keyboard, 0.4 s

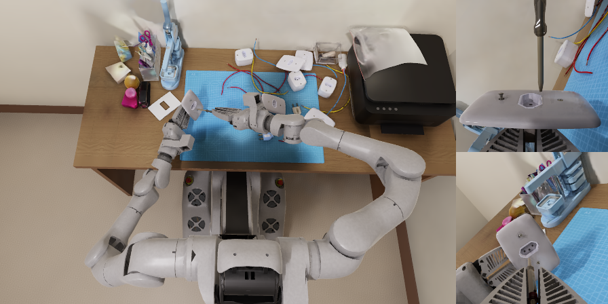R -26 1090 561, -76 49 43, 64 47 60, 12. L -148 1157 625, 30 3 95, 43 89 -16, 12. Camera 1252, 2 94 34, 100 -2 0

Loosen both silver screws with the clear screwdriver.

R> d6 f15 s1 k23 e16 j11 x12 L> a1 i1 e1 x12
